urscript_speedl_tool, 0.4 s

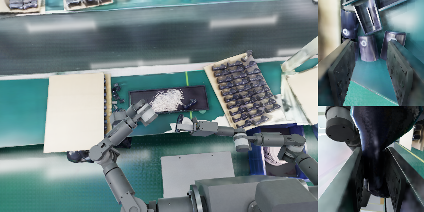R 98 944 162, -99 -13 6, -13 99 -1, 17. L -207 1109 211, -42 90 -10, 88 43 22, 28. Camera 1139, 0 96 27, 100 0 0

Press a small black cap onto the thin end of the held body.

speedl(in_tool([0.000, 0.000, 0.000, 0.00, 0.00, 0.00]), a=5) # right
rq_move(255) # right
speedl(in_tool([-0.002, -0.007, -0.024, 0.00, 0.01, 0.00]), a=5) # left
rq_move(173) # left
